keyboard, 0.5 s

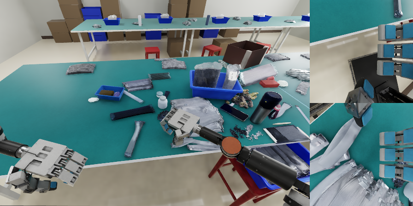R 98 609 428, 9 99 8, 28 5 -96, 30, tips -99 -65 136, -96 -107 133, -71 -123 130, -45 -139 126. L -348 571 185, 3 100 4, 95 -4 31, 18, tips -99 70 133, -89 99 125, -63 115 123, -35 126 115. Base. Head 0 41. Camera 652, 0 66 75, 100 -1 0

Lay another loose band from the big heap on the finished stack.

R> d3 f2 s6 k2 q4 x19 thumb 0 -5 -4 index 9 14 -10 middle 8 14 -10 ring 8 14 -10
